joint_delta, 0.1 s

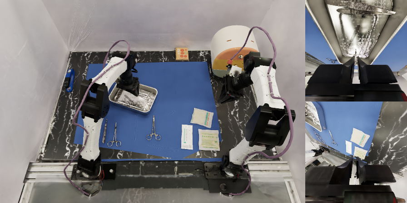R joints -11 94 86 -77 -27 -8, 283 -287 171, 15 42 -89, 1 -91 -42, 13. L joints -20 129 113 -78 1 -93, 389 122 68, -4 1 -100, 95 -30 -5, 7. Camera -174 15 944, 50 2 -86, 0 -100 -2

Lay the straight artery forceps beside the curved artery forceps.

R500500500500500500499 L493437492466499627493
